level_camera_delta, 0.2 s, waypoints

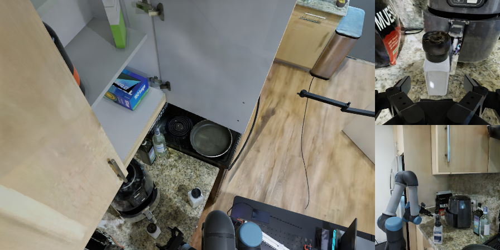R -130 1473 183, -72 50 48, 56 0 83, 85. Camera 1603, 0 86 50, 100 0 0

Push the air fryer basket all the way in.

R459531526500499500500
